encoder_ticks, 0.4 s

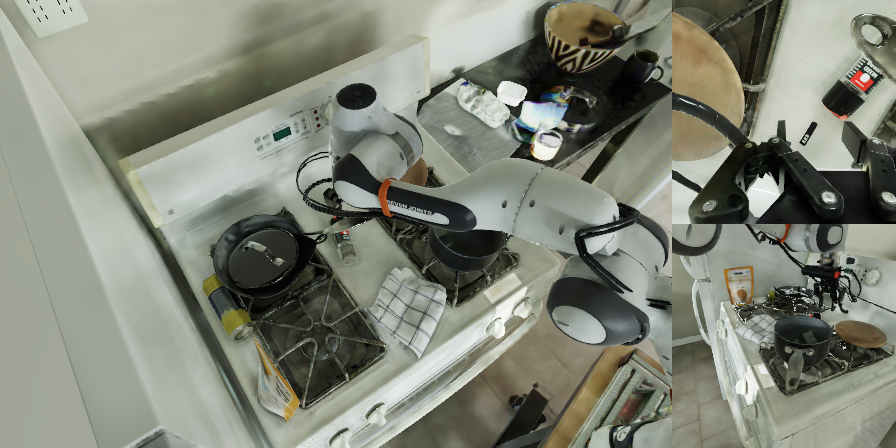R joints 1 47 3 -58 -5 110 1, 790 34 85, 9 -4 -100, -8 100 -5, 58. Camera 360 491 950, 39 -38 -84, -70 -71 0
2062,2588,2087,1392,1986,3299,2058,58

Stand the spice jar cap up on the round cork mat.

2039,2647,2096,1488,2095,3222,2198,58
